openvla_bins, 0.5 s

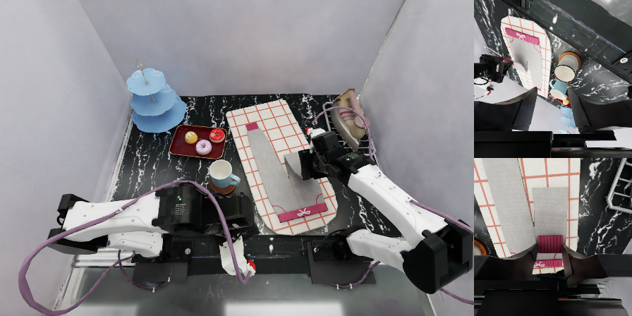R 265 46 813, -6 -4 100, 98 -21 5, 53. L -5 159 618, 41 38 83, -84 52 17, 69. Camera 850, -3 -51 -86

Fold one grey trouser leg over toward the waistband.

133 165 155 124 127 125 118 128 128 128 128 128 128 197
